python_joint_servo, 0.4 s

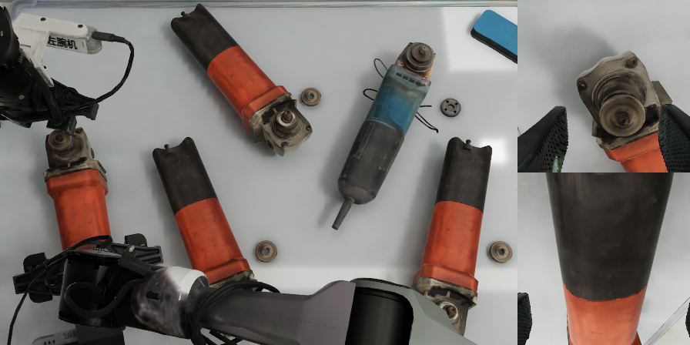R joints 76 136 -118 -20 55 -109, 194 221 98, 32 28 -90, -25 94 21, 87. L joints -4 103 -78 0 64 6, 369 276 146, 6 -2 -100, -20 -98 1, 49. Camera 3 2 886, 37 1 -93, -1 -100 -1
right.servo_j([1.334, 2.382, -2.053, -0.353, 0.968, -1.903])
right.gripper.move(0.087)
left.servo_j([-0.077, 1.798, -1.360, -0.005, 1.114, 0.106])
left.gripper.move(0.049)

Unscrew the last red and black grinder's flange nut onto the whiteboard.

right.servo_j([1.327, 2.390, -2.061, -0.347, 0.969, -1.896])
left.servo_j([-0.099, 1.795, -1.353, 0.010, 1.154, 0.096])
